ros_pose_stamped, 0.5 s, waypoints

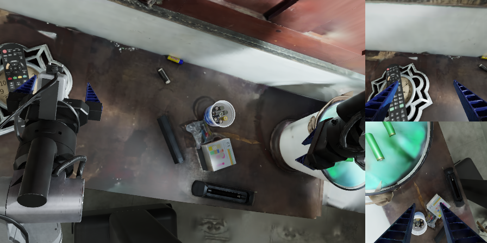R 273 -336 259, -23 -23 -95, -84 54 7, 47. L 439 232 201, 80 -9 -60, -11 -99 1, 103. Camera 297 200 866, 8 -34 -94, -3 -94 33
right_pose: {position: {x: 0.2725, y: -0.3356, z: 0.2591}, orientation: {x: 0.478, y: -0.863, z: 0.048, w: 0.157}}
right_gripper: {position: 0.0473}
left_pose: {position: {x: 0.4386, y: 0.2316, z: 0.2011}, orientation: {x: 0.892, y: -0.048, z: 0.448, w: 0.027}}
left_gripper: {position: 0.1034}

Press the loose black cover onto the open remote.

right_pose: {position: {x: 0.3021, y: -0.1626, z: 0.1587}, orientation: {x: 0.348, y: -0.922, z: 0.028, w: 0.168}}
right_gripper: {position: 0.0475}
